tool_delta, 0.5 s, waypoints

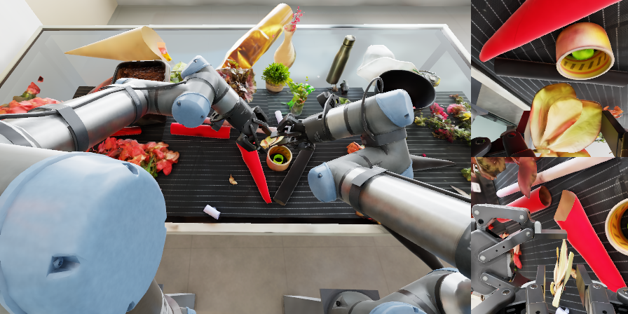R 122 560 390, -66 71 26, 66 70 -25, 32. L 93 595 398, 66 71 -26, 37 1 93, 66. Camera 744, -1 86 50, 100 1 0

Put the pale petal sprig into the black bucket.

R500501500500499500471 L500500500500500500488
